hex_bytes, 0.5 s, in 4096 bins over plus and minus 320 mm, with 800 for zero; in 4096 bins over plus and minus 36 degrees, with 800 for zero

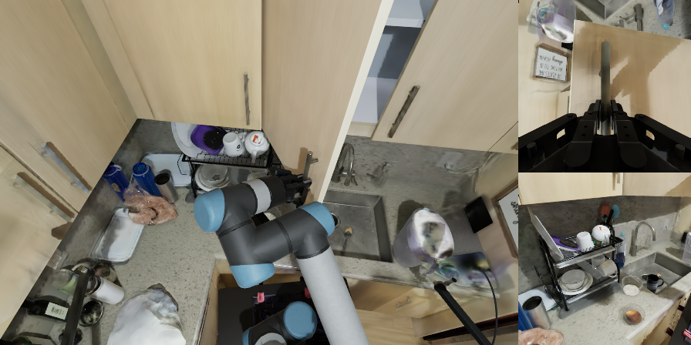R 115 574 400, 74 41 53, -58 -1 81, 12. Camera 1300, 0 80 60, 100 0 0

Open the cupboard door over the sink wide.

84984377078B8077C6FEF
